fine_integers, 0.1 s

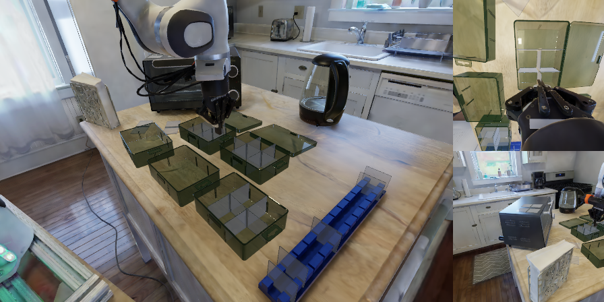R 521 -209 60, 2 -2 -100, 96 -28 3, 2. Camera 9 -560 384, 71 45 -54, 52 -85 -4
52143,-20922,5981,24878,18730,154,184

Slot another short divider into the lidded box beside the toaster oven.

52141,-20925,4961,24886,18735,171,0
